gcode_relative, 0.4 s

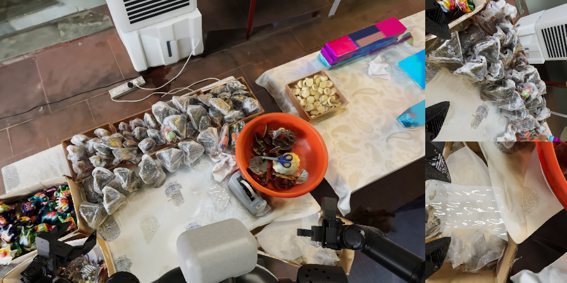R 213 -408 85, 16 -1 -99, -16 -99 -2, 81. L 267 448 247, 75 -29 -60, -36 -93 0, 92. Camera 40 10 1389, 42 -3 -91, -5 -100 1

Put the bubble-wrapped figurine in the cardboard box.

T1 G91 G1 X-10.1 Y-74.7 Z-78.8 A0.1 B0.7 C-2.6 S40.9
